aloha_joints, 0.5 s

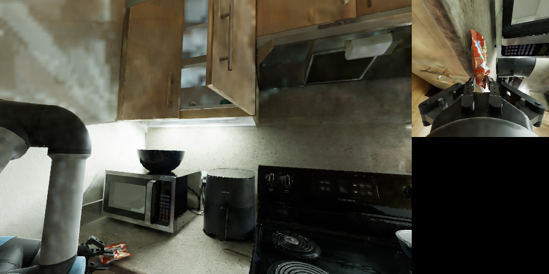R joints -134 -44 138 -207 -156 -24, 348 232 23, 77 -52 -37, 31 -21 93, 31. Camera -92 -301 420, 93 37 7, 37 -93 4
[-2.333, -0.760, 2.409, -3.611, -2.722, -0.424, 0.36]

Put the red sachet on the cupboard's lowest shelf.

[-2.333, -0.758, 2.409, -3.614, -2.723, -0.423, 0.00]
